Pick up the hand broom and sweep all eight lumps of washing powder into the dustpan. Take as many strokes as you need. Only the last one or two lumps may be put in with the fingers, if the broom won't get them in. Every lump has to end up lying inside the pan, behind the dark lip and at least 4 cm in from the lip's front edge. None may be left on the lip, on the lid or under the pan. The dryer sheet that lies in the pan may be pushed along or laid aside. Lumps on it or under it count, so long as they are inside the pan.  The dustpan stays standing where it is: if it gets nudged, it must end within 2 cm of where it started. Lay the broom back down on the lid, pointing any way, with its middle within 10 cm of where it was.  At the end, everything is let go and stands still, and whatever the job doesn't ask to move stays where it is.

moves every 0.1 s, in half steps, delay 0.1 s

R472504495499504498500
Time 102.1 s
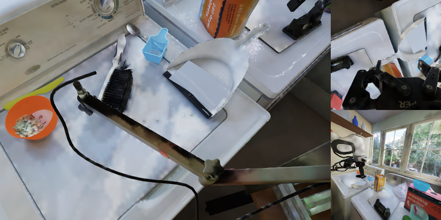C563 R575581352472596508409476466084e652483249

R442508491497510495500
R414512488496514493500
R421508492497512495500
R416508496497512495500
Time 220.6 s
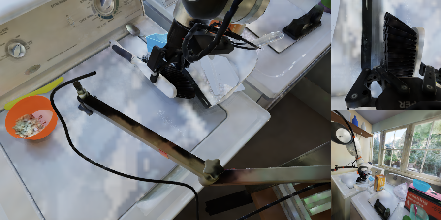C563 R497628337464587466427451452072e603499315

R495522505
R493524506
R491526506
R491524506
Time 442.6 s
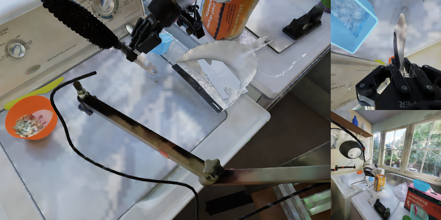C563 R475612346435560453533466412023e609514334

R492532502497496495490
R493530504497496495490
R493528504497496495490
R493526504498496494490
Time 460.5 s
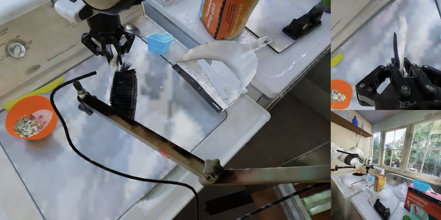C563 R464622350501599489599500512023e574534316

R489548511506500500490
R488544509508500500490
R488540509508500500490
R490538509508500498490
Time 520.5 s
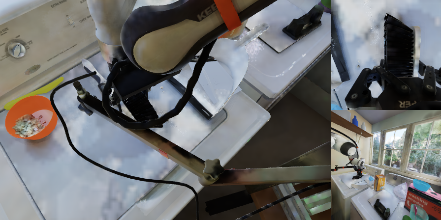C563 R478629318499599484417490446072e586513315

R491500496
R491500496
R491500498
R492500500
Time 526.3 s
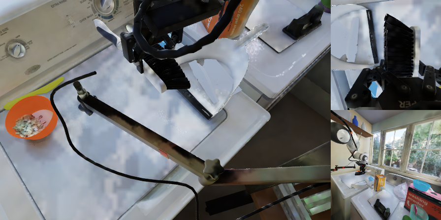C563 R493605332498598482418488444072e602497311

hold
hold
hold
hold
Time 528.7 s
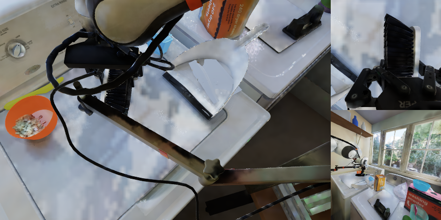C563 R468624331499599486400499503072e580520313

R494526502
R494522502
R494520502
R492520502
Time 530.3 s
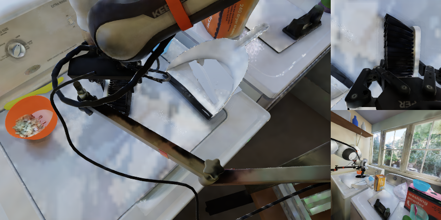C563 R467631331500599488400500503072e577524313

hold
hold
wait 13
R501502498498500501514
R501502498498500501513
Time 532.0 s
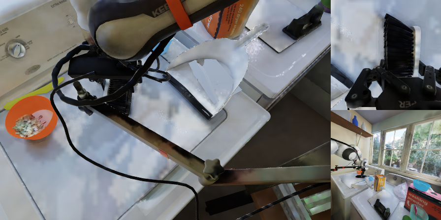C563 R467631331500599487400500504072e577524313

R501502498500500500512
R500500500500500500507
hold
R498496501
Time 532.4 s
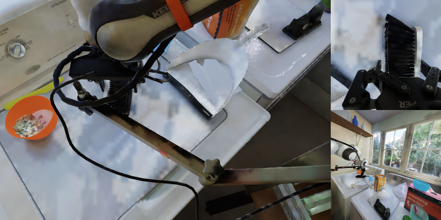C563 R468632331500599487400501504084e577524313

R498496501
R498496501
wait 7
R501458502
R502420501
R518412506503510497493
R539418506507520494493
R563450510510534489485
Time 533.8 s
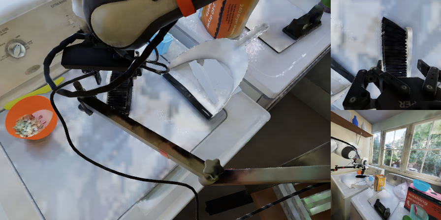C563 R466623332497599488400498506080e579520312

R584478511513544486491
R597496515515550486483
R600502519517552487491
R596500520520552488482
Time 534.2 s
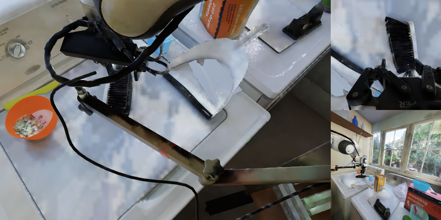C563 R474618334500600493404502526062e584512309

R596498520520552488490
R592494519522552490482
R590494519524552489490
R588496520524552489481
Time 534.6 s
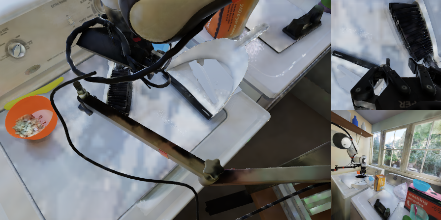C563 R486618338505600499414505551042e588505306

R587498522524550489490
R581508524521538492486
R573516526517526495494
R562520523514516496495
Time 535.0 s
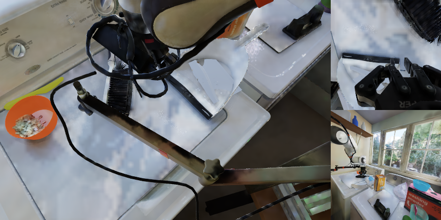C563 R497618341511599505429504570025e592500303

R553522521510508497500
R542520518508502500500
R533516514508500500500
R528512513508500500500
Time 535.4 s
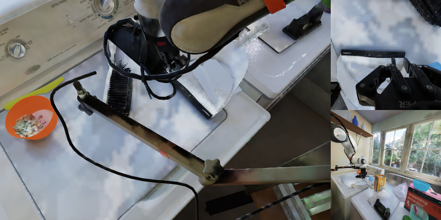C563 R503622343512599507433503574022e594498302

R526510512506500500500
R524508512506500500500
R523508515506498498500
R523508515506498498500
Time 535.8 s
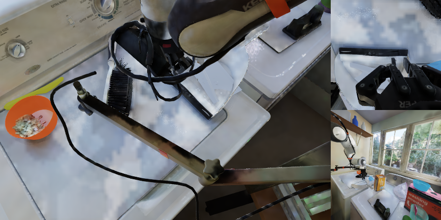C563 R506624344512599507433503574022e594498302

R518506512506498500500
R513504509506498500500
R510500508506498500500
R510498506506498498500
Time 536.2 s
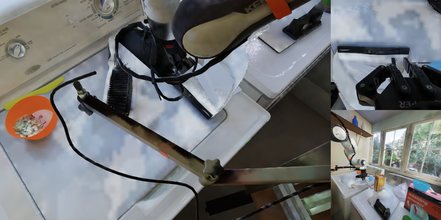C563 R507625345512599507434503575022e595498303

R508496506506498498500
R508496506506498498500
R507498504
R505498503
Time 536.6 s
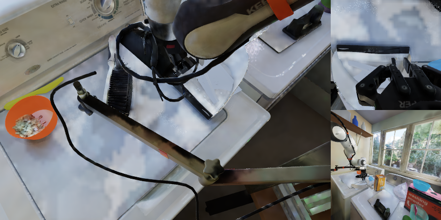C563 R508625346512599509433502574022e595498303

hold
hold
hold
hold
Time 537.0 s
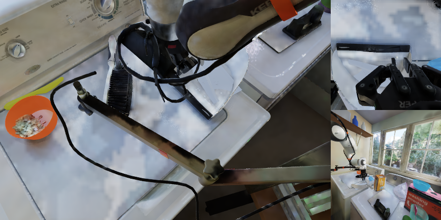C563 R509625346513599510433501574022e595497302

hold
R500508500
R500514500
R502520499
R500524500
R498526501
R496528501
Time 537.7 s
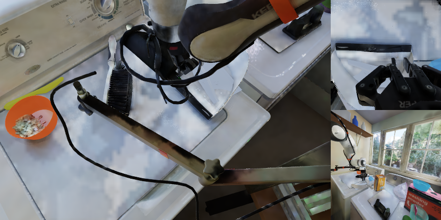C563 R510626346512599510433501574022e595497302

R494526502
R492522500
R492518500
R492514500
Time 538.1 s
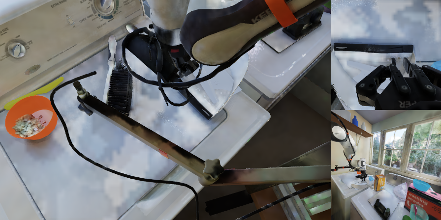C563 R510628346512599510433501574022e595498303

R492512500
R492512500
R492512500
R492508502
R493504504
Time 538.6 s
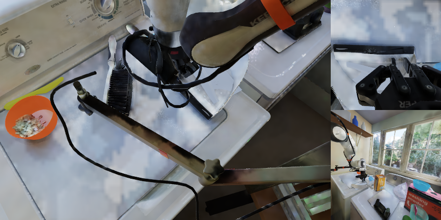C563 R510630346512599510433501574022e594498303

R493500504
R493498504
R497498503
hold
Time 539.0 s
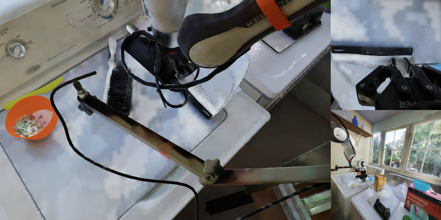C563 R509630346512599510433501574022e594499303

hold
R504498499
R504498499
R504498499
R504498499
R504498499
R504498499
R504498499
hold
R502502499
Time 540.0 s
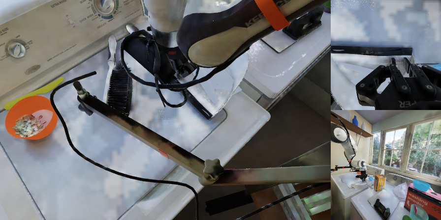C563 R509630346512599510433501574022e593499304

R502506499
R502510499
R502514499
R502516501
R502520501
R500500500
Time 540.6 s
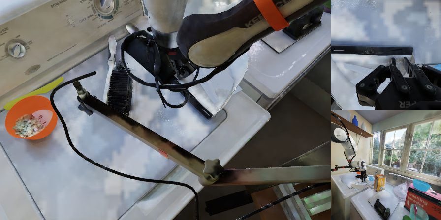C563 R509630346513599510433501574022e593499304

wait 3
R500500500500500500478
R500500500500500500478
R500500500500500500480
R500500500500500500490
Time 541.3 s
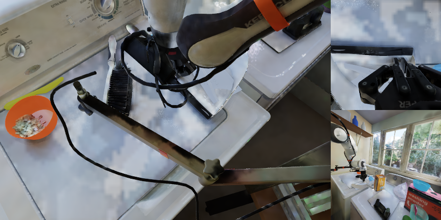C563 R509630346513599510433501574008e593499304

R500500500498500501495
R500500500498500501495
R501488498498500501495
R503476497
R520476499
R532476497
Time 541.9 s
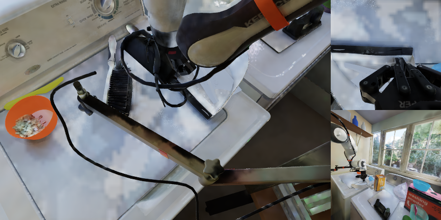C563 R509630347513599510433501574005e594499303

R539480498
R546486496
R546490494
R542492493
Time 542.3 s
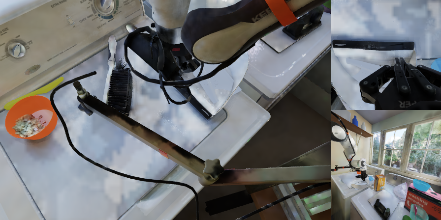C563 R512628348514598511434501575005e595497303

R535494493
R527494493497496505495
R521498494498496507495
R515504496498496507495
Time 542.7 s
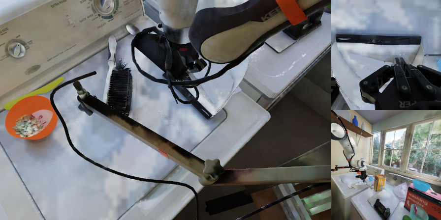C563 R517628347515598510434502575005e597496302

R514506496498496507495
R510504497498498507495
R508500498500498506495
R503498497500498506495
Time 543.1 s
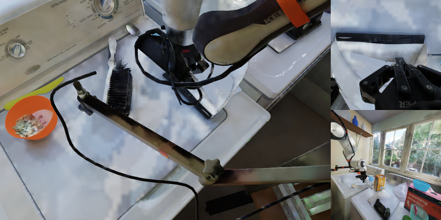C563 R518630347515598510434503575005e597496302

R503496497500496506495
R503496497500496506495
R503496497500496506495
R505496497
R506494498
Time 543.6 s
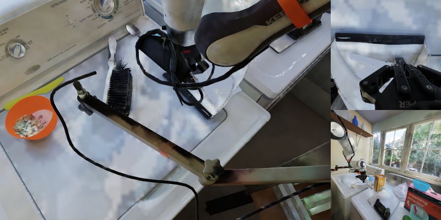C563 R518630347513599510433501574005e598495302

R503494497
R501496496
R499498496
R497502497
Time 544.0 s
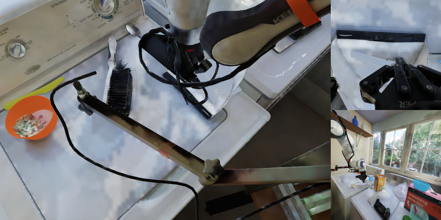C563 R519629347512599511432500573005e599494302

R498502499
hold
hold
hold
hold
R498502499
R498502499
R498502501
R498502501
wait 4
R498504501498502501514
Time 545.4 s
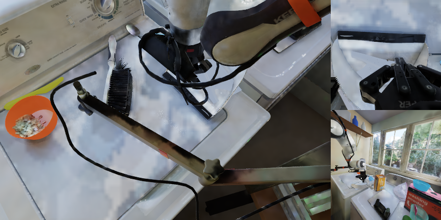C563 R519629347512599510432501574005e599494302

R498506501498500501511
R498506501500500500510
R496504501
R496502501
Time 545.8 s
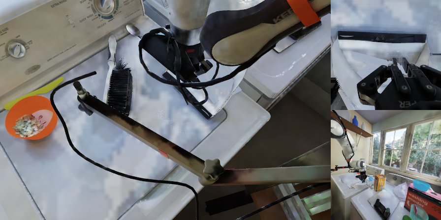C563 R519629347512599510433501574016e599494302

R494502502
R494502502
R494500502
R497500503
hold
R494468500
R490436494
R477410508499500498517
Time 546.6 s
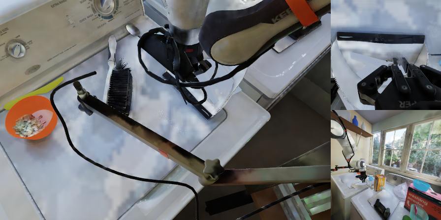C563 R517629347511599510432500574015e599494302

R472390520499500496517
R465398538499500496540
R462416550497500497532
R461438554497500497524
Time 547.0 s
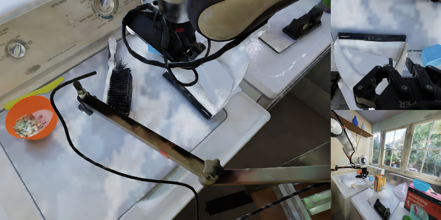C563 R511615351510599511432498573039e600493301

R464464557486490502522
R466486557475480509513
R470504560469472515511
R475512561465468518506
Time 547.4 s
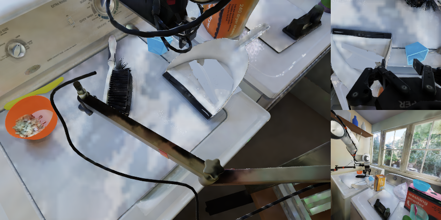C563 R505609360505600507428499569066e599496304

R474512557467468517512
R473510547471470516508
R474508534475474513506
R479504516481482507500
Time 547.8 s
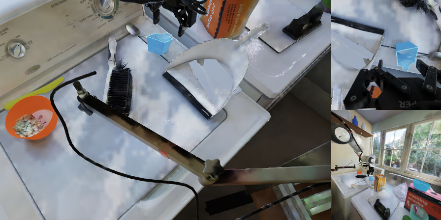C563 R502610370495600493418500557078e599501313

R484502509483484507506
R487500506483486507506
R489498507485486504505
R494498510485488504500
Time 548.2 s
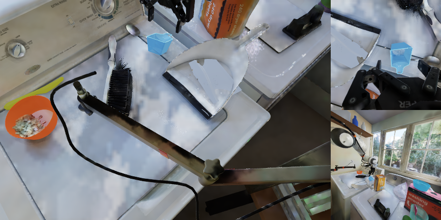C563 R499611373491599486413499550084e598505318

R494498510485488504500
R494500510485490504500
R494500508486490504500
R497500503490494501500
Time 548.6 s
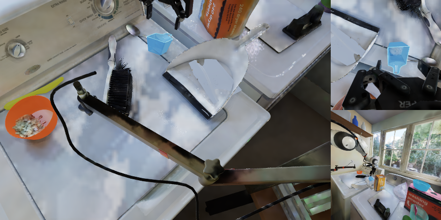C563 R498612375489597481411499545084e598508321

R499498496492496500500
R502496491493498498500
R503494489493498498500
R505494488493498498500
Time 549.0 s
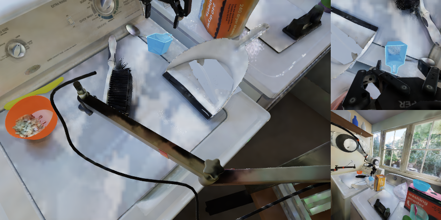C563 R497612377488597479410498544084e597510323

R506496490493498498500
R504496493
R503498497
hold
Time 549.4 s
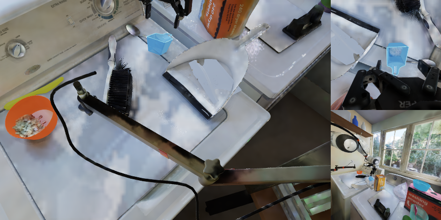C563 R497611375489597477410500543084e597510323

hold
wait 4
R497524495
R494544491
R494548491
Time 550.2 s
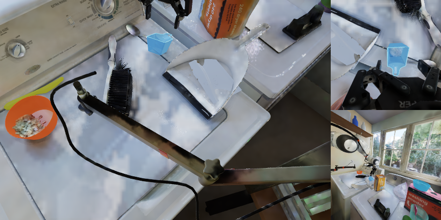C563 R497612375489596475410501543084e597511324

R490552494
R489548497
R489542497507500502500
R489536497507500502500
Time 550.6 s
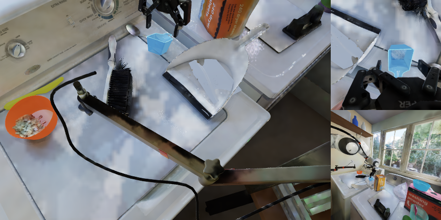C563 R497619373490596473410502543084e596514325

R491530498506500500500
R493526498506500500500
R494524500508500500500
R494524502509500502500
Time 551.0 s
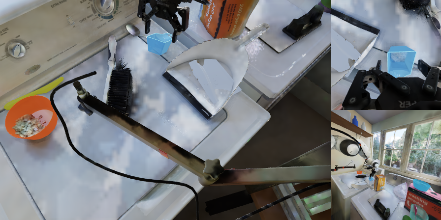C563 R496623372489596473410502543084e595515326

R494526502508500500500
R496522501508500500500
R499516502508500500500
R499512504508500500500
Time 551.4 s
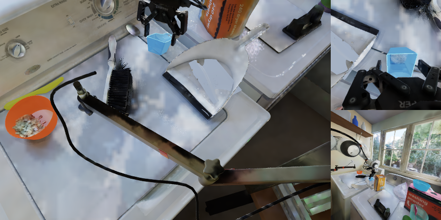C563 R495625372489596473410502543084e594516326

R500508506508500500500
R500508506508500500500
R500508506508500500500
R503508503508500500500
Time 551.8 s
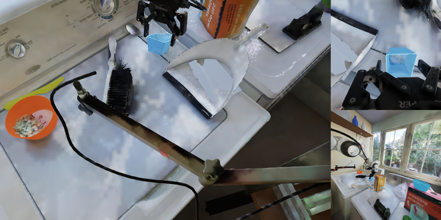C563 R495626372489596473410501543084e594517326

R505506503508500498500
R507502502
R509496502
R507492502
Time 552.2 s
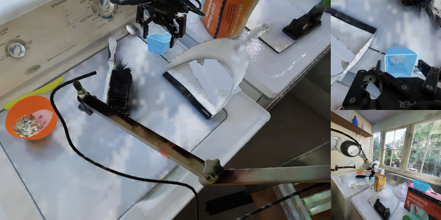C563 R494628372489596476410500543084e593517326

R506492500
R506492498
R503496497
hold
